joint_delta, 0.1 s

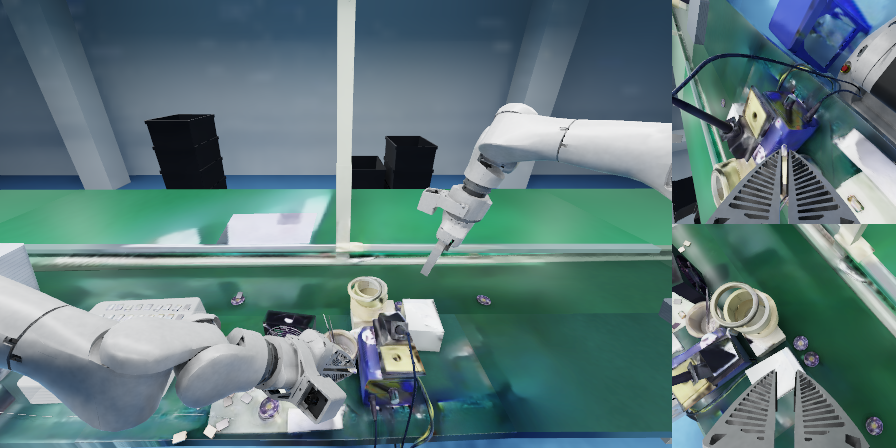R joints 26 -48 -95 -84 43 -65 54, 470 -220 218, 15 22 -96, 82 -57 0, 23. L joints -27 65 144 -156 21 45 -15, 240 2 134, 47 -53 -71, -48 53 -70, 6. Base. Camera -123 27 652, 89 0 -46, 0 -100 0

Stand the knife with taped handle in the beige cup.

L525547456501428476541496 B500500500
